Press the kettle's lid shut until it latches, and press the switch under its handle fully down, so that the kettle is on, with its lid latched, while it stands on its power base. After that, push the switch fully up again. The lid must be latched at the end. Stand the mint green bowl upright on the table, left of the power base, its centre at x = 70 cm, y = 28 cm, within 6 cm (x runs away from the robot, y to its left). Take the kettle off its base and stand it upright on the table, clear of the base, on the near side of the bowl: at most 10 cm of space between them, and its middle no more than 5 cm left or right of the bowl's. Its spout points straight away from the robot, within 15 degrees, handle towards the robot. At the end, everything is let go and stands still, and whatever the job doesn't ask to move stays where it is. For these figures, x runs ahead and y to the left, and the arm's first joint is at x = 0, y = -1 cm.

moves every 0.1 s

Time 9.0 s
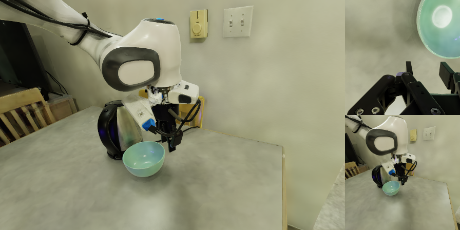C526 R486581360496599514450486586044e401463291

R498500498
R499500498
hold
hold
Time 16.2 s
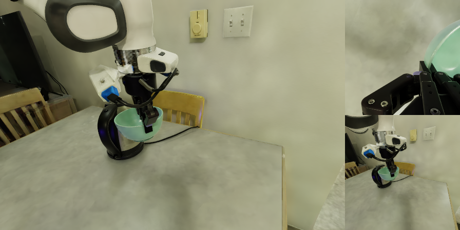C526 R473555351497599512453487587005e387447276

R469410517502504501495
R457424528501504500495
R449436536501504500495
R440453545501503500495
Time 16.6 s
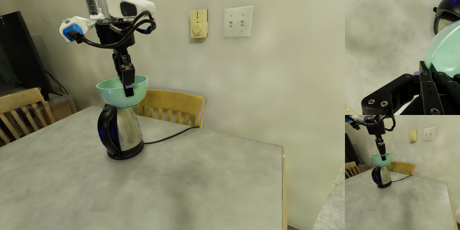C526 R462532359497599513458487590005e379441269

R434465550501503500495
R431478552501503500495
R429486552501503500495
R429491552501503500495
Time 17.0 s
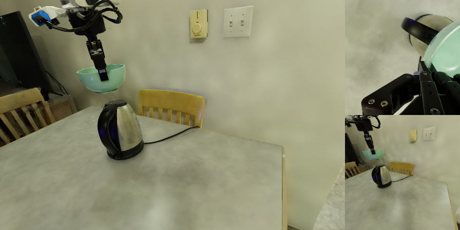C526 R440527375497599513461487591005e374440269

R430493552501503500495
R432494554501503499495
R434495556501503499495
R436502558501503499495
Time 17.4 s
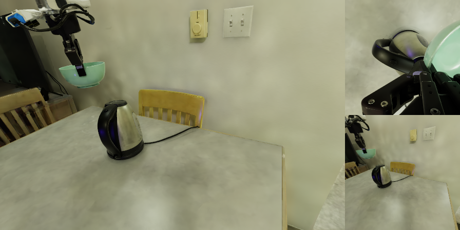C526 R418525389498599513465487593005e370441273

R437510561501503500495
R440524560501503500495
R444536560502503500495
R453552554502503500495
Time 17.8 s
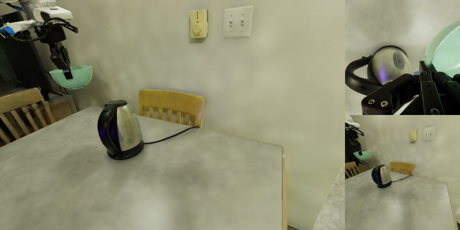C526 R400530402498599513468488594005e368443280

R460564547502503500495
R472575537
R480581529502502500495
R489584520
